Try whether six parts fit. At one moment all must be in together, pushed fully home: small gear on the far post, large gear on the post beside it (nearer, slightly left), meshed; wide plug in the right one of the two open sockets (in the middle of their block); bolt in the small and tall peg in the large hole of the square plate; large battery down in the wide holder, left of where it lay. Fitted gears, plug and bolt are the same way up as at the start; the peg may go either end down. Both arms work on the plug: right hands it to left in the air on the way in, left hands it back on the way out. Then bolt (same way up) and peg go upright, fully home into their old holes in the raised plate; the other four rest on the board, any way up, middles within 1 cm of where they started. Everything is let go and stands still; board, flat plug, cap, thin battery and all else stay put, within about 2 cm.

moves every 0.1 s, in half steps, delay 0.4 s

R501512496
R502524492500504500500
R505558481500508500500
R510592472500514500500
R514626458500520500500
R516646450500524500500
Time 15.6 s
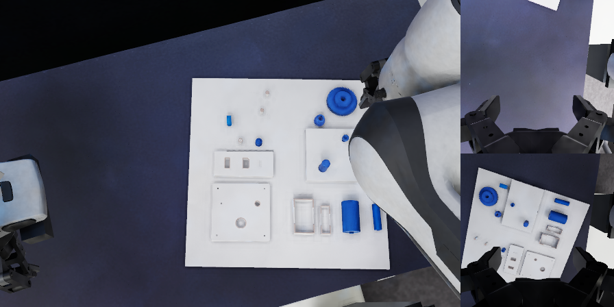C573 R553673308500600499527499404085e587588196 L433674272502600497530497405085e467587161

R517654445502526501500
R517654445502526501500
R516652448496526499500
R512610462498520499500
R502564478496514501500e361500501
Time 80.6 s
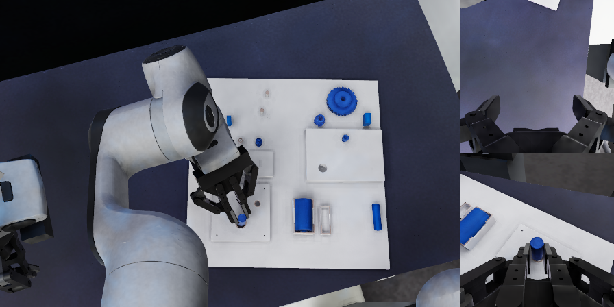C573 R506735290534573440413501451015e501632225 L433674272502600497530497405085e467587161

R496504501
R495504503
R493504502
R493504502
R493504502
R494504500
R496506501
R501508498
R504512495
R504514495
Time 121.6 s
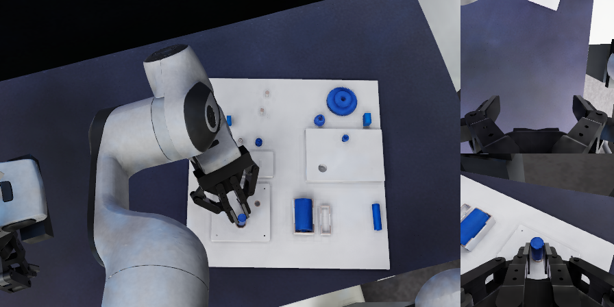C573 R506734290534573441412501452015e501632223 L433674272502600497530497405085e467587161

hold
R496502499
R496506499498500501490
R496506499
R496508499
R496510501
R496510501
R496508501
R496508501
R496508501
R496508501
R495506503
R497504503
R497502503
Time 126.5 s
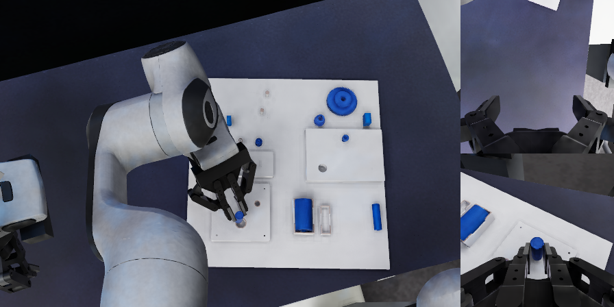C573 R505734291533573440413500451015e501632225 L433674272502600497530497405085e467587161

R508508492
R508508492
R508506494
R508506494
R507506496
R507506496
R507504496
R505504497
R502504499
hold
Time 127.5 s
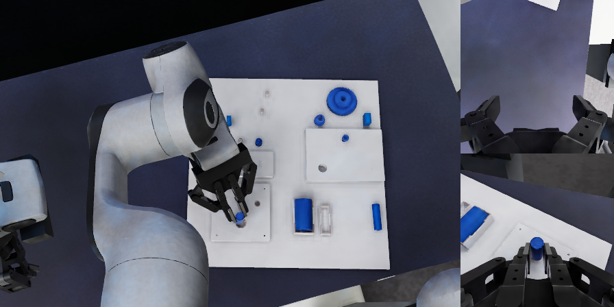C573 R505734290533573440412499452015e501632225 L433674272502600497530497405085e467587161

R501502502
R501502504
R501502504
hold
hold
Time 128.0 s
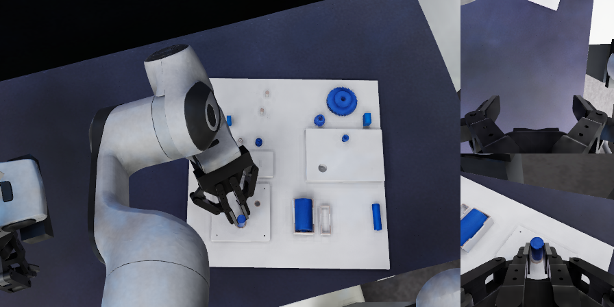C573 R506734289533573440412500452015e501632224 L433674272502600497530497405085e467587161

hold
R499504502
R499506502
R501510502
R499512502
R499516502
R499518502
R499520502
R499522502
R499522504
R499522504
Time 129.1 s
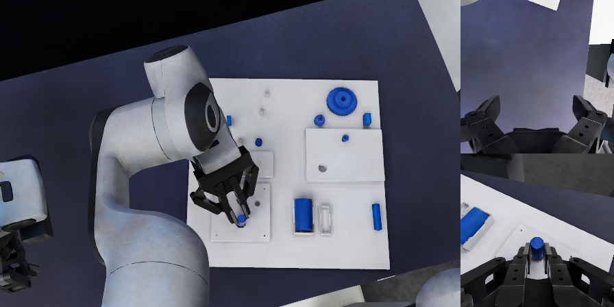C573 R506735289533573440413500452015e501632224 L433674272502600497530497405085e467587161

R499524504
R499524504
R499524504
R499524504
R500522500
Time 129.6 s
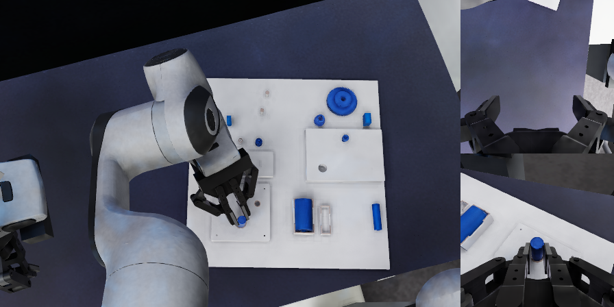C573 R506736289534573441413501451015e501632224 L433674272502600497530497405085e467587161

R500522500
R500522500
R500522500
R500522500
R500520500
R500518500
R500518500
R500516500
R500514500
R500514500
R500512500
R500512500
R498510499
R498510499
R498508499
R499506502
R499506502
R499504502
R502504501
hold
R502502501
R502502499
hold
R501500498
hold
R499500498
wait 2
R497500497
R496500499
hold
R496500501
hold
R498500501
R497500503
R497500503
R499502504
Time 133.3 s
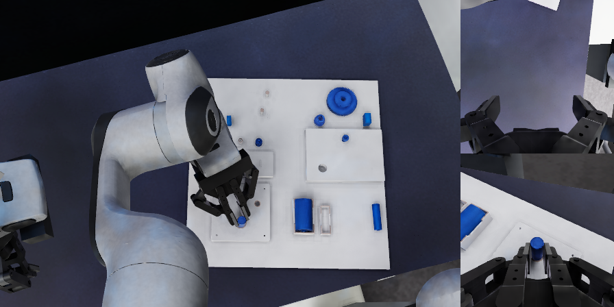C573 R506737289533573440412501452015e501633224 L433674272502600497530497405085e467587161

R499502504
hold
R501502502
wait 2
R504500501
hold
R504500499
R502500499
hold
R503500497
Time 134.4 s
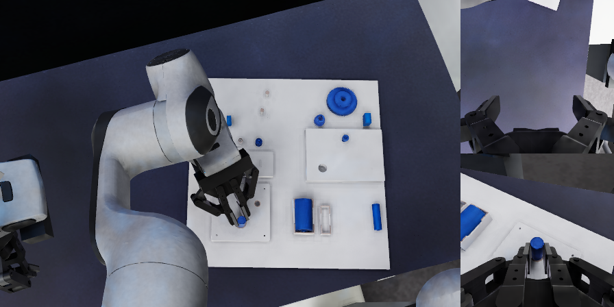C573 R506737289533573440412500452015e501634224 L433674272502600497530497405085e467587161

R501500496
R501500496
R501502496
R499502496
R499500496
R497500495
R497500497
R497498497
R496498499
R496498499
R496498499
R496498501
R496498501
R498498501
R497496503
R497496503
R499496504
R501496502
R501498502
R503498503
R504500501
R504500501
R504502499
R504502499
R504502499
R505502497
R505504497
R503504497
R504504495
R504504495
R502504494
R502504494
R501502496
R499502496
R499502496
R499500498
hold
hold
R498498499
hold
R499496502
R499496502
R499494502
R501494502
R501494502
R503494503
R503494503
R506494502
R506494502
R506494500
R506492500
R506492500
R507492498
R507492498
R505492495
R505494495
R504498495
R504502495
R502502494
R501504496
R499504496
R499504496
R499506498
R499506498
R498508499
R498508499
R498510499
R498510501
R498512501
R499512502
R499512502
R501512502
R501514502
R501514502
R503514503
R503516503
R504514501
R504514501
R504514499
R504514499
R504512499
R503512497
R503512497
R503510497
R501510496
R501508496
R499508496
R499508496
R499506498
R497506497
R497506497
R496506499
R496506499
R496506501
R496504501
R498504501
R497504503
R497504503
R499504504
R499502504
R501502504
R501502502
hold
hold
R504502501
R504500501
hold
R502500499
hold
R503498497
R501498496
R500500500
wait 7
R500500500500500500519
R500500500500500500519
R500500500500500500519
R499498502500500500511
R498494506
R498492508
R498492508
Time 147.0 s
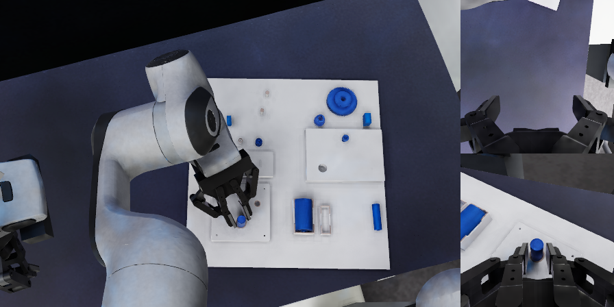C573 R506737288533573440413500452028e501634224 L433674272502600497530497405085e467587161

R498492506
R497494503
R498496501
hold
hold
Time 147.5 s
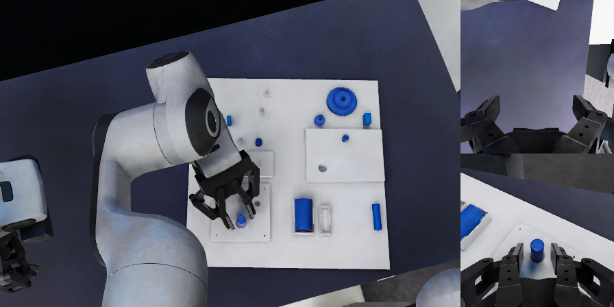C573 R506738289533573440412501452034e501634224 L433674272502600497530497405085e467587161

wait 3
R498488499
R498476501
R495462503
R495448503
R498426501
R499410498
R524412511502482509508
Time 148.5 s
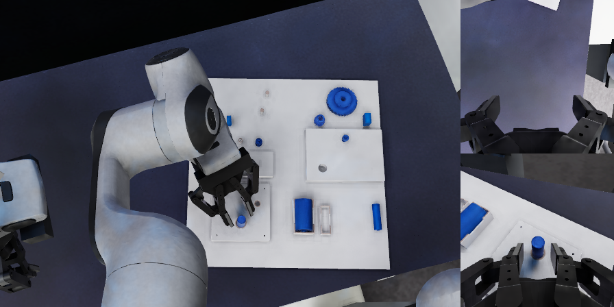C573 R506736290533573441412500452034e501634224 L433674272502600497530497405085e467587161

R549420526505464520508
R583448543508444533508
R610476553512430541500
R626496553513424545500
R633506551512420547500
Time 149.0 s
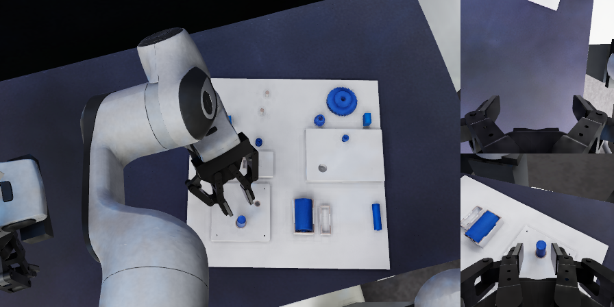C573 R506725294535575444415500448038e502630222 L433674272502600497530497405085e467587161

R632508548512418547500
R628508547512418547500
R622510548511418551500
R613514548510420555500
R606518545509422556500
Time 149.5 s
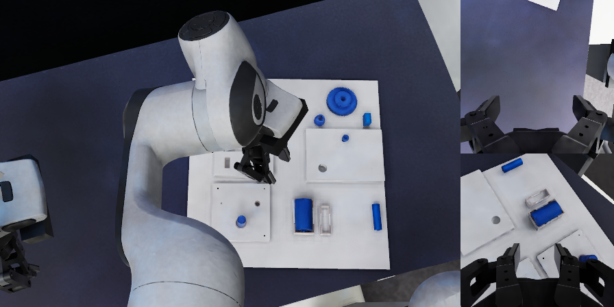C573 R525720310535589470451490414042e507622217 L433674272502600497530497405085e467587161

R598522545508424556500
R572540534503442549500
R545556525501458542500
R514556510500478531500
R492552500499488520500
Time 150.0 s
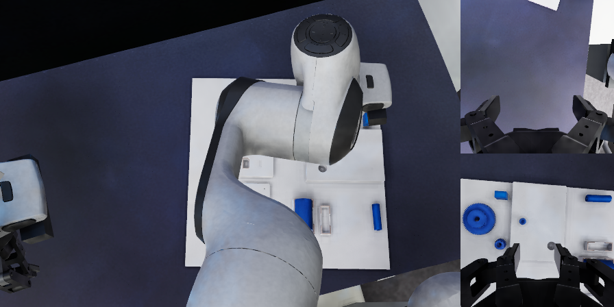C573 R552720325518598498514495401042e516609222 L433674272502600497530497405085e467587161

R479536494498494514500
R477522492500498508500
R481514495500498506500
R486508496
R488508497
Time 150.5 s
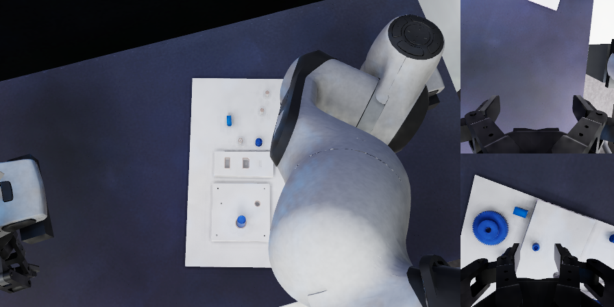C573 R561726329503600500531499405042e527597238 L433674272502600497530497405085e467587161

R490506497
R491506495
R493506496
R497504495
R499504496
